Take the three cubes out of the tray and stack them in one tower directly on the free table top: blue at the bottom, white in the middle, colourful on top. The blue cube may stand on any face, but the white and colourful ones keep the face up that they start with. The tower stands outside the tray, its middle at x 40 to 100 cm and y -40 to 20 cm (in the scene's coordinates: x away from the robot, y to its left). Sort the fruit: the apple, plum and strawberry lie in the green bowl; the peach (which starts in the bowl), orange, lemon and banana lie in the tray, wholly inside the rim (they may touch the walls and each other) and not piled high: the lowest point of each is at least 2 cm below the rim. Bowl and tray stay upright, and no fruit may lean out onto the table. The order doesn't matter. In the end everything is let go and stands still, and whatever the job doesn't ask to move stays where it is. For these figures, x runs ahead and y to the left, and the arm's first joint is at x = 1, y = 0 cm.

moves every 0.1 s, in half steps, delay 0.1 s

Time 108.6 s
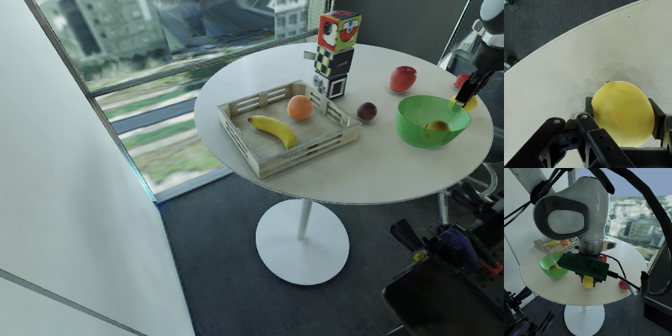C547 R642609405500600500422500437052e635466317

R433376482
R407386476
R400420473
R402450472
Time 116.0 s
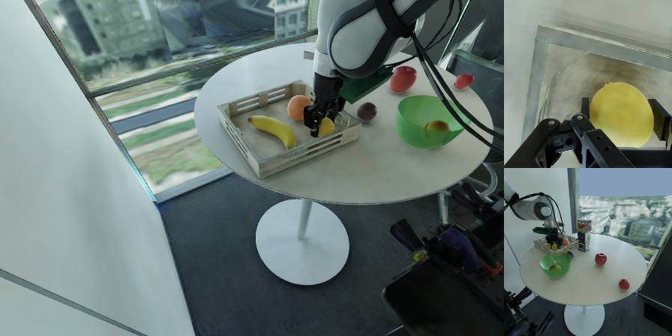C547 R541611388501600500422500437063e605474319

R499496503501500502507
R499496503
hold
hold
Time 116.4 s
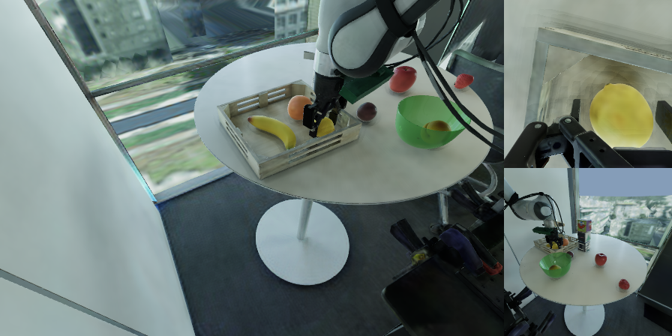C547 R541611387501600500422500437074e606474318

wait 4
R498474501
R498446501
R523414496493498495500
R551394490487494489500
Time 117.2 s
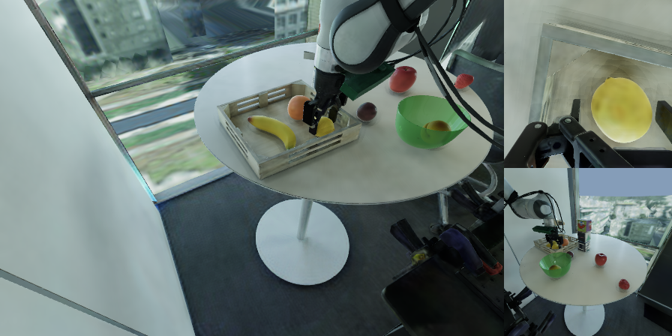C547 R541608388500600501422501438074e607473317

R577406487483492486500
R589426487483490486500
R594450484483490486500
R570476482485492490500
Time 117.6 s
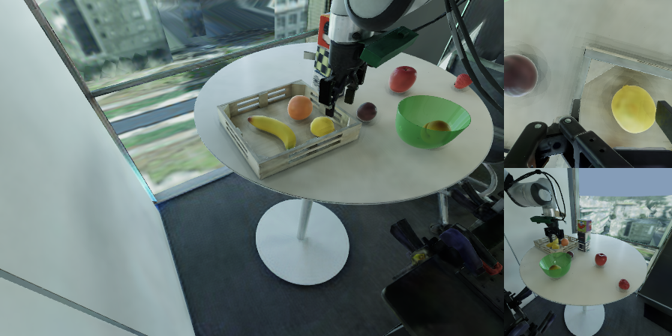C547 R552594388507600495423502436074e613467312

R572486481485490490500
R579488481484490488500
R593486482483488486500
R576484488487490489500
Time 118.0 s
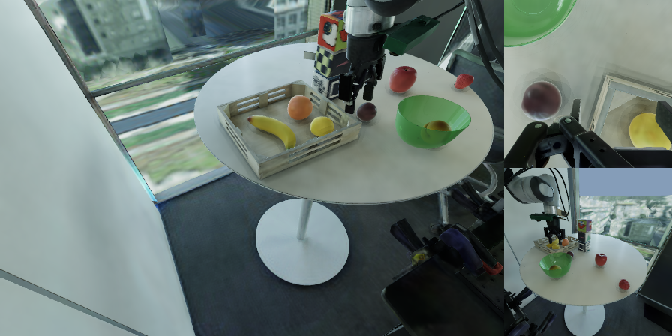C547 R563592386512599489425502433074e617465310

R579482490487490489500
R584480487486490487500
R595480486485488485500
R577482489489490488500
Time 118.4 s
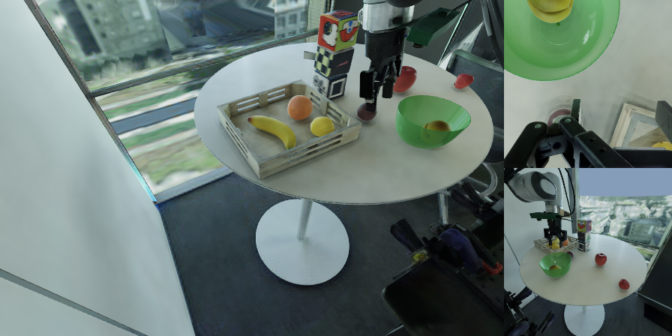C547 R574591384518597484428502431074e619464309

R578482488490490490500
R582482487489490488500
R586482486486490487500
R575482490488492491500
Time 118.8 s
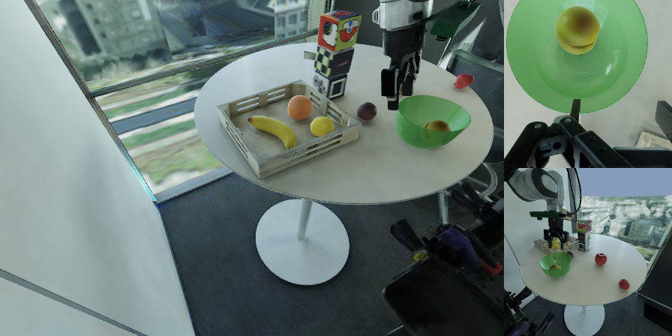C547 R586590383524595479430502429074e622463307

R564488492489492492500
R555492492492492493500
R547494490492492493500
R541496491492492493500
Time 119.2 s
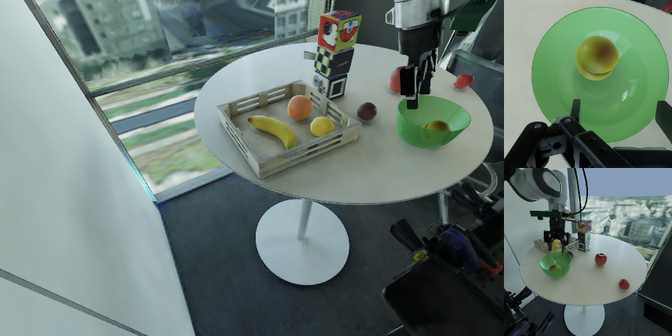C547 R595589382528593476431502427074e624462307

R535494492494494494500
R526492497495494496500
R523496496496496497500
R520498496496496497500
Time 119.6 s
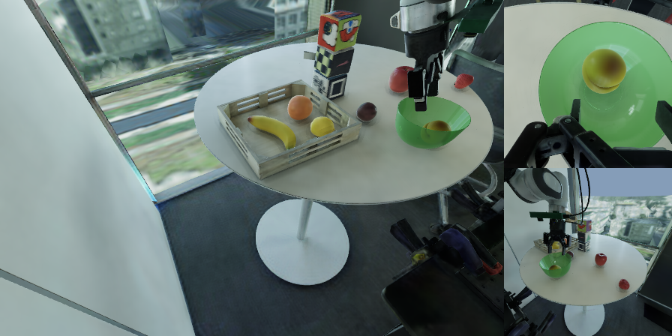C547 R599590381530592475433502426074e624462307

R520502496496496497500
R520504496496496497500
R518502499
R513500502
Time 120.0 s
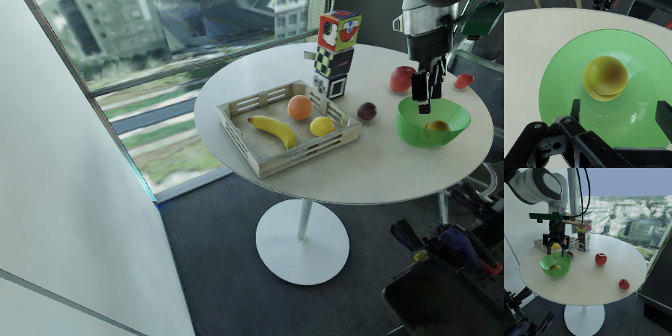C547 R601591379531591474433502426074e624462307

R508496507
R507496508
R507496508
R504496507
